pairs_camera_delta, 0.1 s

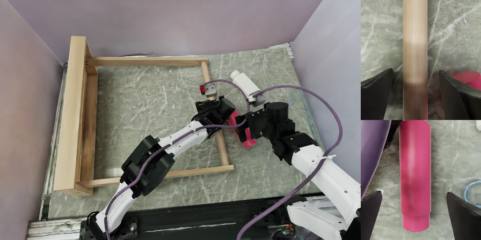R 255 20 785, -28 -31 91, 91 -40 14, 86. L 146 -37 891, 11 -47 88, 95 -22 -23, 59. Camera 833, -2 -40 -92

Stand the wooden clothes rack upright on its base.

R: position x=+0 y=+3 z=+1 rotation rx=-0.4 ry=+0.1 rz=+0.1 | L: position x=+1 y=-7 z=+4 rotation rx=+0.7 ry=+0.3 rz=-0.6 grip=-1
